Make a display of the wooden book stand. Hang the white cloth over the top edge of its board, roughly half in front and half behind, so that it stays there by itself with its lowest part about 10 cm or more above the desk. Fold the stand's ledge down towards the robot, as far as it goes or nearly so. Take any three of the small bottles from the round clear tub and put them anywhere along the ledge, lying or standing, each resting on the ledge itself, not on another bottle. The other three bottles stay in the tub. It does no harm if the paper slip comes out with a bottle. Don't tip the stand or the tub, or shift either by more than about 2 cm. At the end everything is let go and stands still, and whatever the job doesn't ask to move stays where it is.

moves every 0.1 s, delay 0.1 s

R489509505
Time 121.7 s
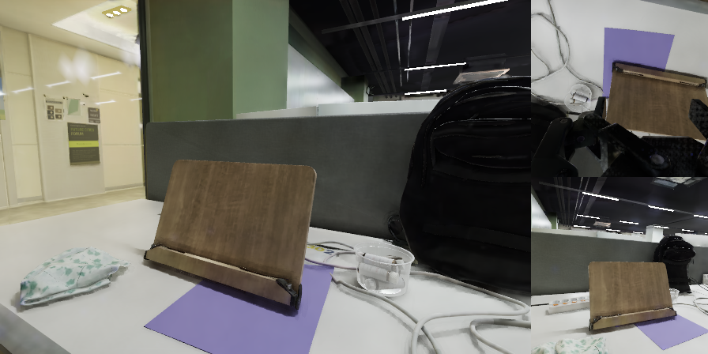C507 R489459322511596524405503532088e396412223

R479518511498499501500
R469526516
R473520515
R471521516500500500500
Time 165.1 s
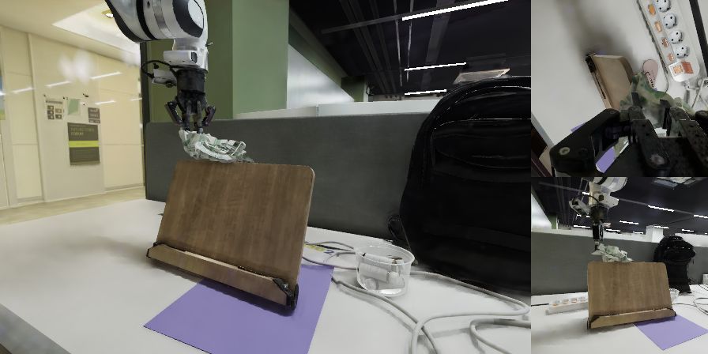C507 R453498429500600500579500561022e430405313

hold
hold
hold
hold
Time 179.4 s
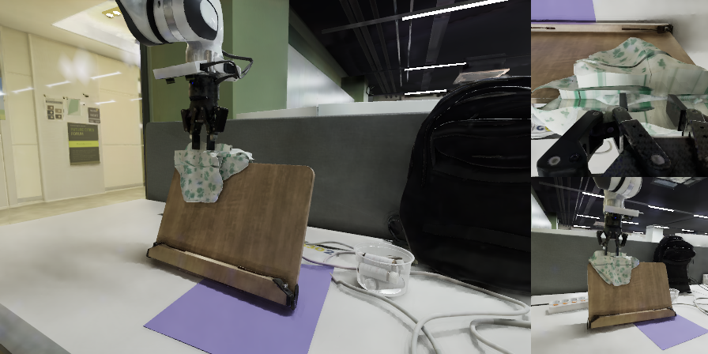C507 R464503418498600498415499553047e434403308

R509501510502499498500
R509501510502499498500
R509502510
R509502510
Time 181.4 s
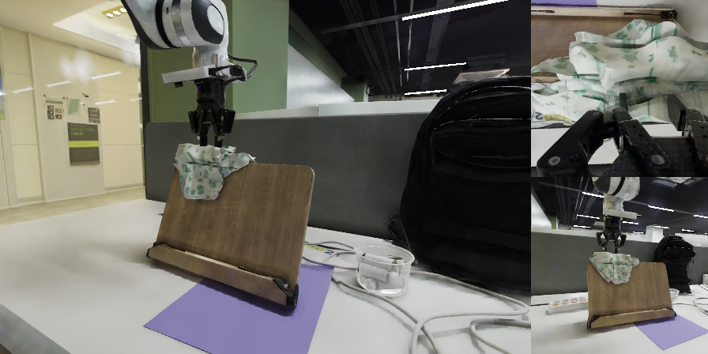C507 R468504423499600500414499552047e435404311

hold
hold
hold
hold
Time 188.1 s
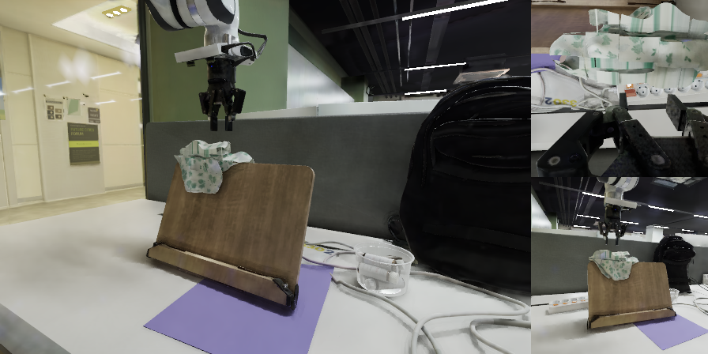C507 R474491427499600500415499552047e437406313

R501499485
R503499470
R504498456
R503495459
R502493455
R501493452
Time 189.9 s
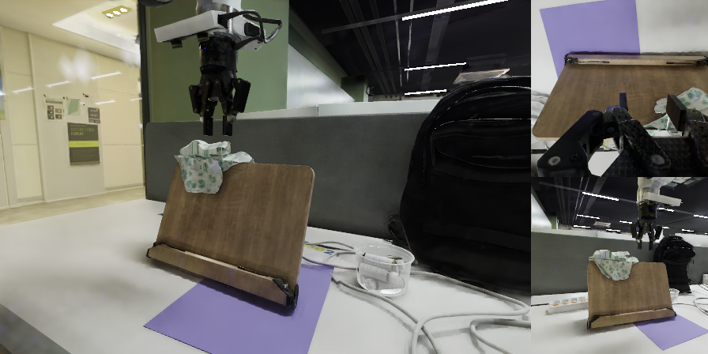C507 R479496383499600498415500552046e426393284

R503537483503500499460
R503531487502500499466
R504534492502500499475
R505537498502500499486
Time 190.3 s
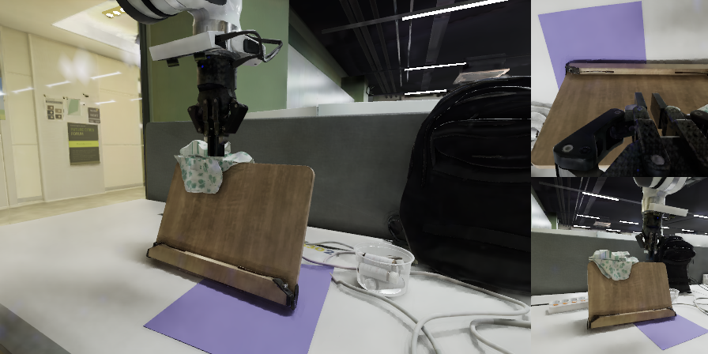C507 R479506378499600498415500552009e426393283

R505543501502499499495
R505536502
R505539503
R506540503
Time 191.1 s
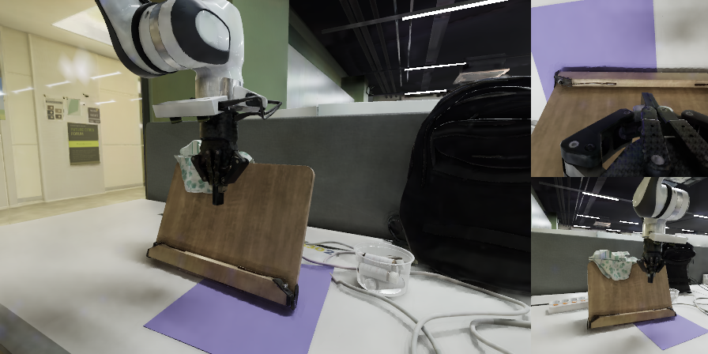C507 R481531377499600498415500552000e433397294

R507544503
R506536503
R506535503
R506532505
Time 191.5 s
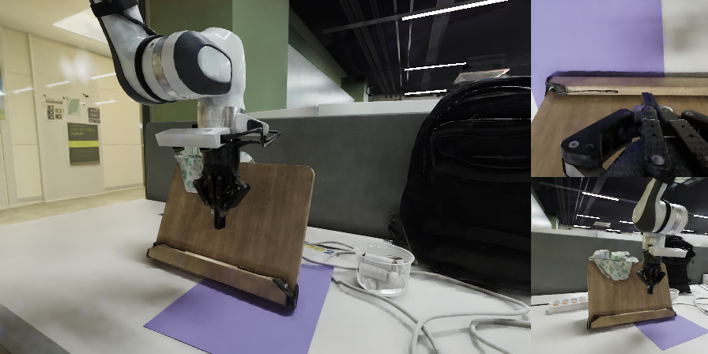C507 R481543377499600498415500552000e437400301

R505529506
R505525506
R505521506
R506517507
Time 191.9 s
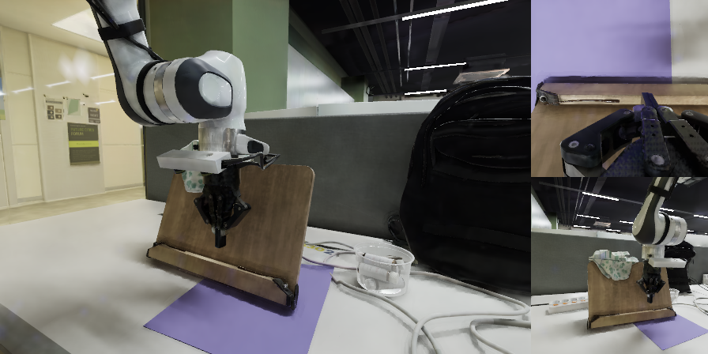C507 R482550376499600499415500552000e440403305

R506513508
R506510509
R506509509
R506509509
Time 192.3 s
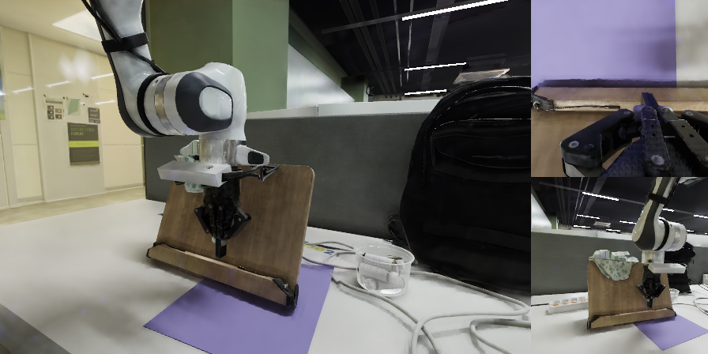C507 R482554377499600499415500552000e442405308

R506509509
R505507508
R505505508
R505502508
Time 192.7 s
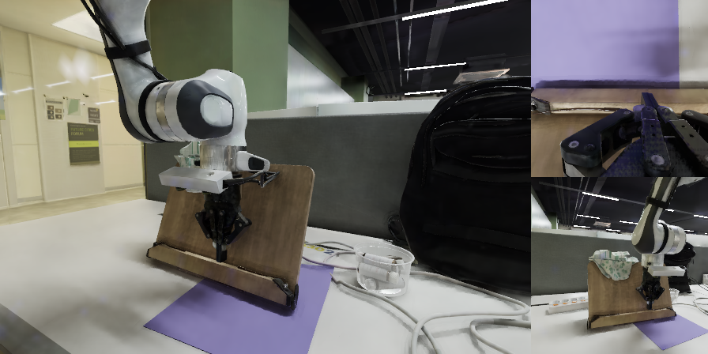C507 R482557377499600499415500552000e443406310

R505500508
R505499507
R505499507
R504500506
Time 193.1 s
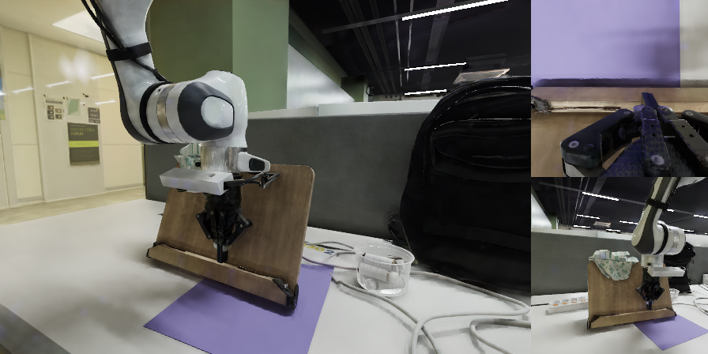C507 R483557378499600499415500552000e443406311

R502501504
R500501502
hold
hold
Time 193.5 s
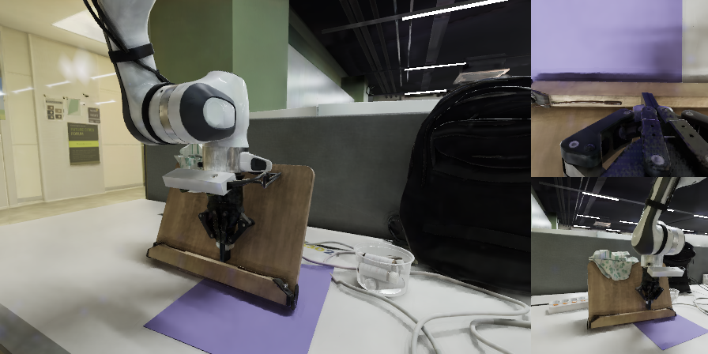C507 R484557379499600500414500552000e444407311

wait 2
R499501500
R499504499
R499506499
R499507498
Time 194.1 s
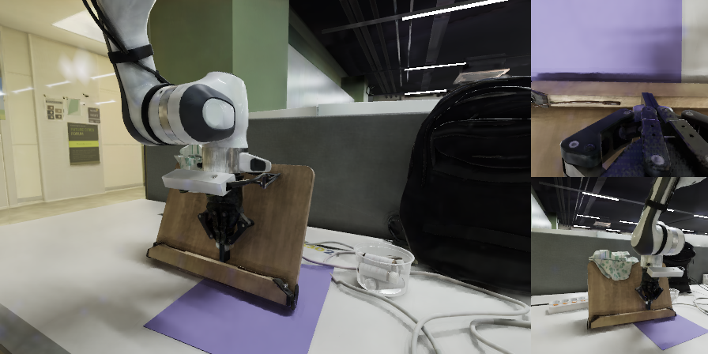C507 R483558379500600500414500551000e444407311

R499508498
R499508498
R499508498
R499508498
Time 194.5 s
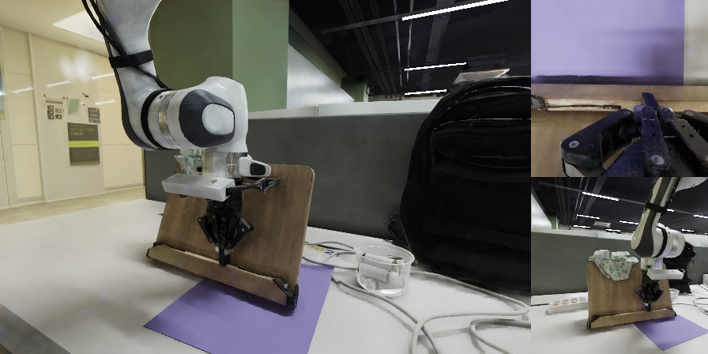C507 R483560379500600500414500551000e444408312

R499505499
R499504499
R499504499
R499504499
R499504499
R499504499
R499504499
R499504499
R499504499
R499504499
R499504499
R499504499
R499504499
R497504495
R495504491
R493505488
R490505484
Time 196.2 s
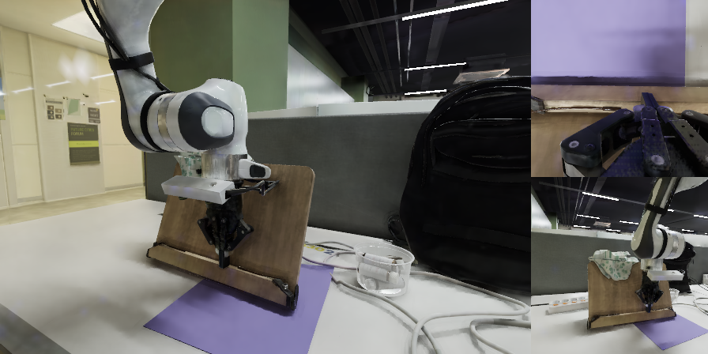C507 R483561379500600500414500552000e444408313

R488505480
R486505477
R484505474
R484504473
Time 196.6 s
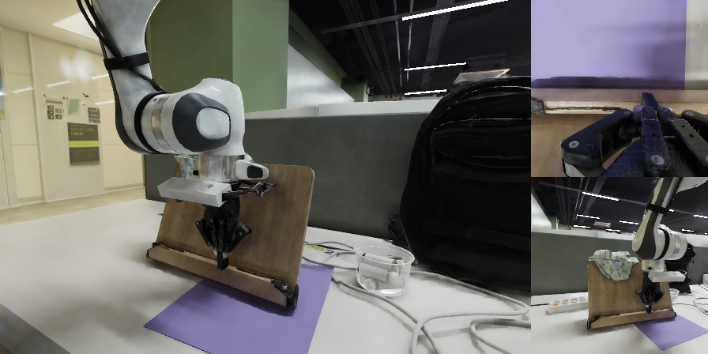C507 R482561377501600502414500552000e444408312

R486503477
R489501482
R495489492
R500478500
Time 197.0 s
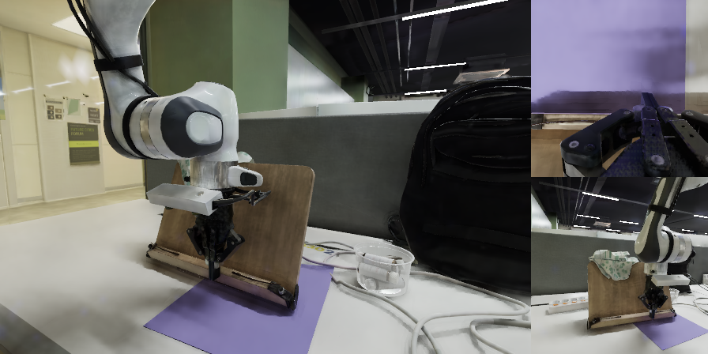C507 R479564372500600500415500552000e444407312

R505476508
R508475514
R511480518
R513485521
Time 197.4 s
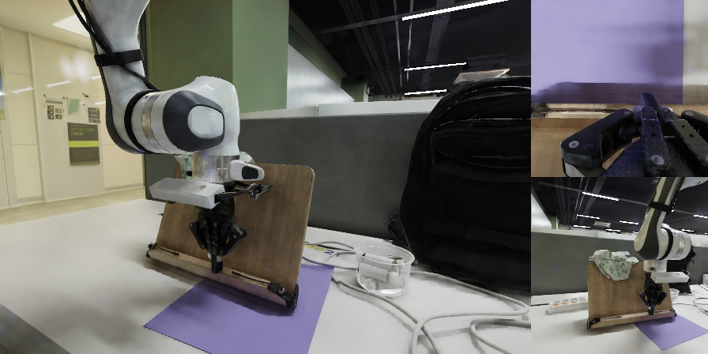C507 R481560375500600501414500552000e443407311

R509489515
R506494509
R502500503
R501504500
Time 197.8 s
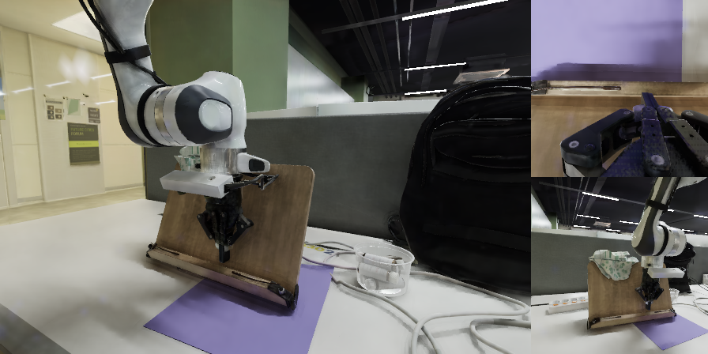C507 R483558379501600502414500552000e443407311

R500505499
R501506500
R500505499
R500505498
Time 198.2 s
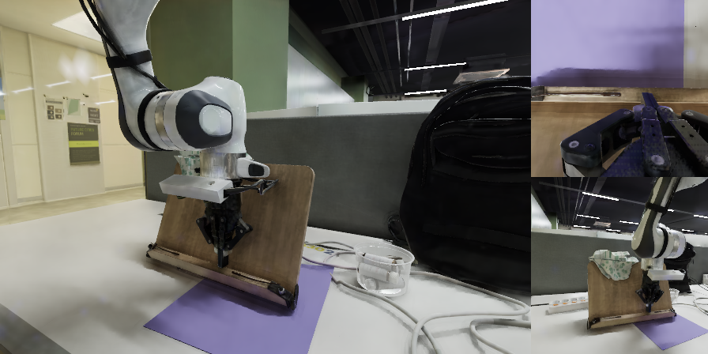C507 R483561378500600500414500552000e444408312

R499504497
R497504494
R497504494
R496505491
R494506489
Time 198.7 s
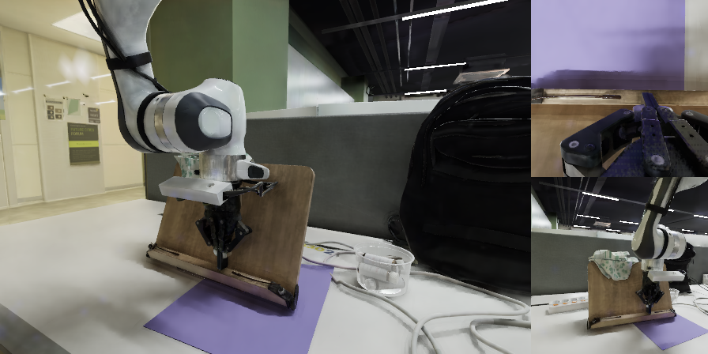C507 R482561378500600501414500552000e444408312

R493507488
R492508486
R491509484
R491509484
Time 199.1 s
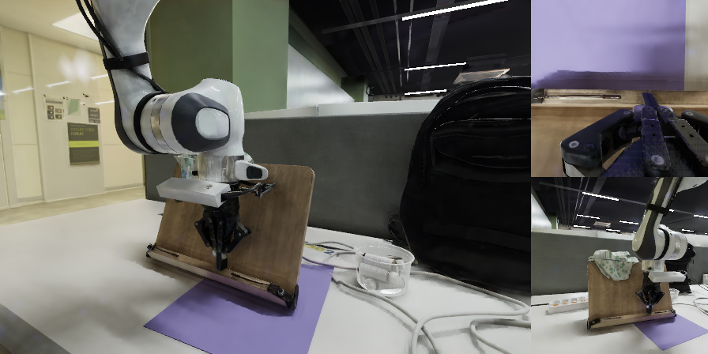C507 R482561376500600501414500552000e444408312

R493508487
R495505491
R497501495
R498500496
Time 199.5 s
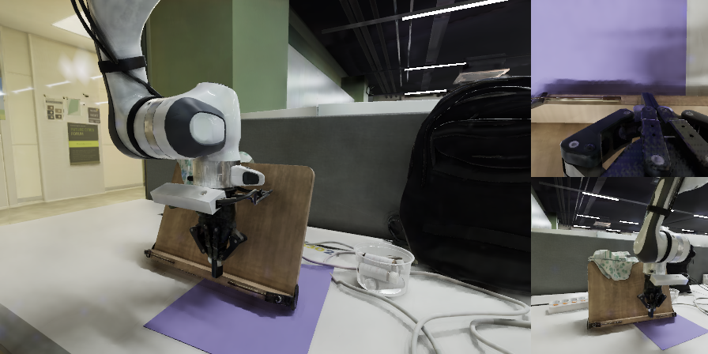C507 R480563374500600500414500552000e444408313

R498500496
R498500496
R498500496
R498500496
R498500496
R498500496
R498500496
R498500496
R498500497
R498500497
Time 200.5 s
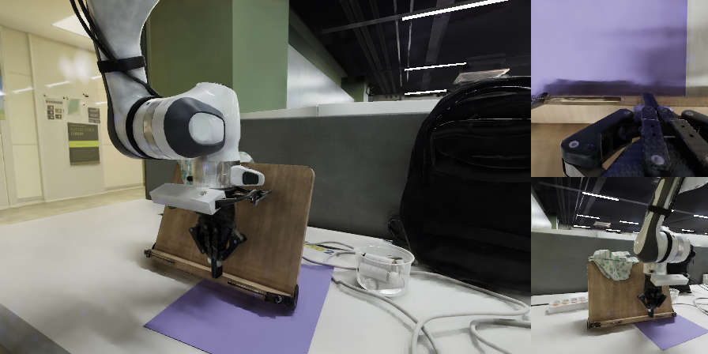C507 R480563374500600501414500552000e444408312

R499500497
R499500498
hold
R503497505
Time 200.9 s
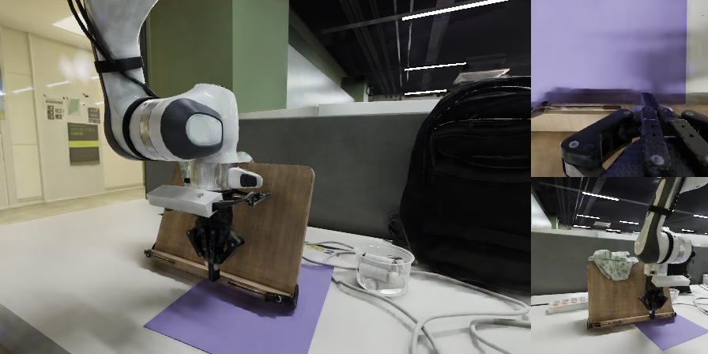C507 R479565371499600499414500552000e444408312

R505495508
R505495508
R504495508
R503496506
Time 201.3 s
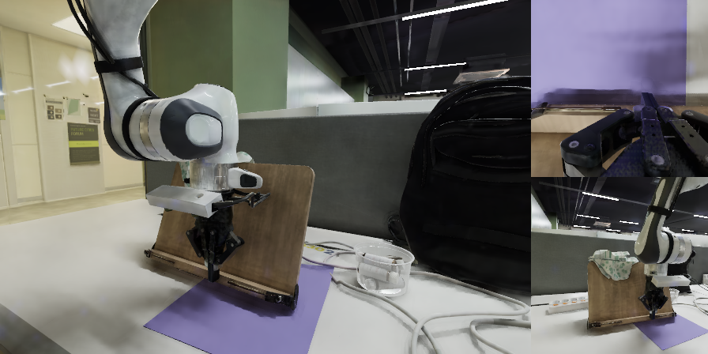C507 R479564372499600500414500552000e444408312

R502498503
hold
hold
hold
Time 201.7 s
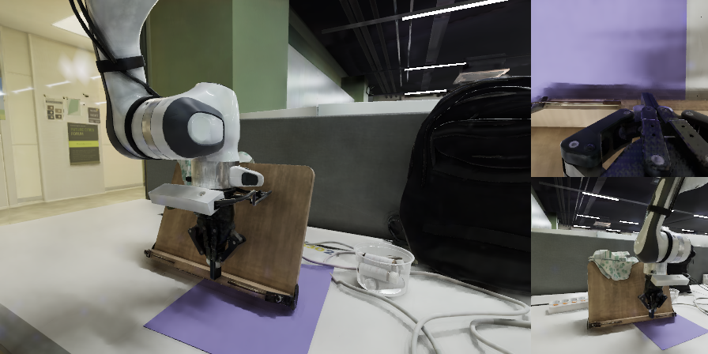C507 R480564373500600500414500552000e444407312

R502477495
R503455490
R510445484500496500500
R515443478500492500500
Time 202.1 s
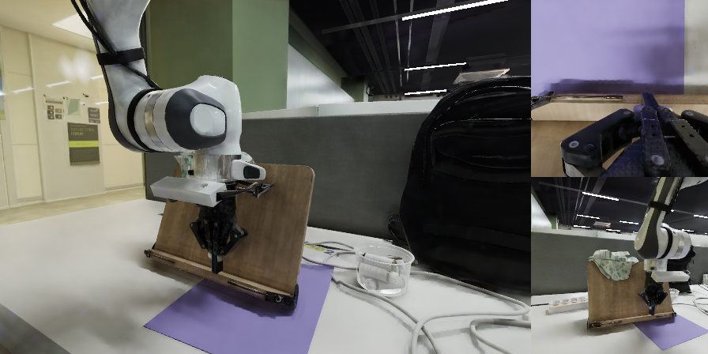C507 R482556373500600500414500551000e442405308

R520458472500485500537
R523474469499479500537
R525488469498476500534
R528496471498474500525
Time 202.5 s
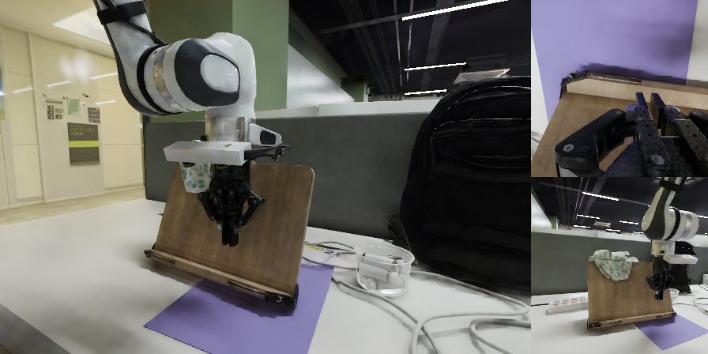C507 R488545368500600500407500538017e439400299

R530500472498474499516
R532500474498473499506
R534498475498473499500
R536498477497472499500
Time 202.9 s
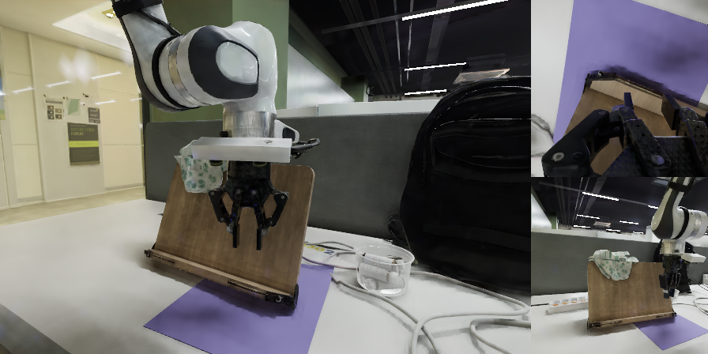C507 R497544361500600499401500513038e440399296

R537497478497472499500
R538498478497472499500
R538500480497472499500
R539502481497472499500
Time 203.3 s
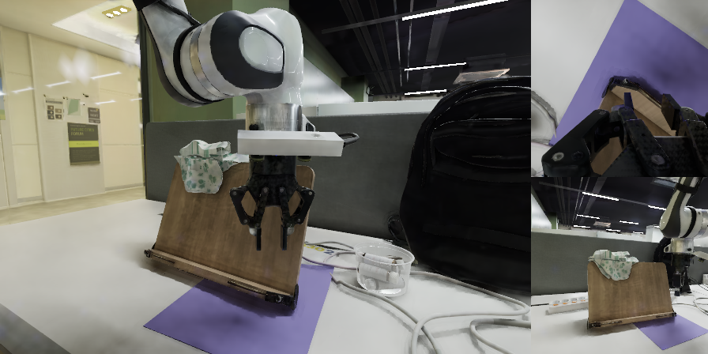C507 R507541355500600498401500485038e443399295

R538503485497472499500
R538505490497472499500
R542506500497476499500
R546506509497480499500
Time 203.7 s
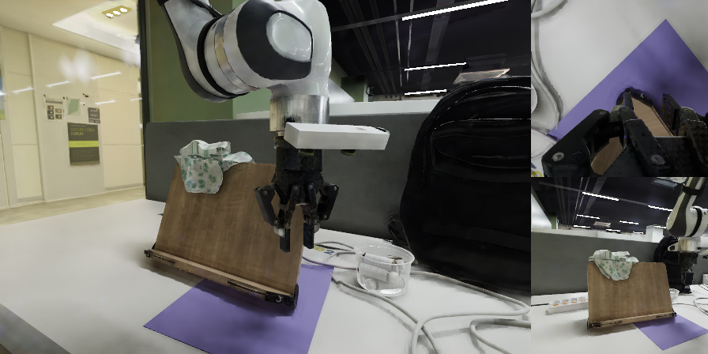C507 R519539351502600498410501457038e446400295

R543507512497485499500
R542509520497488499500
R541511526497490499500
R541511532497490500500
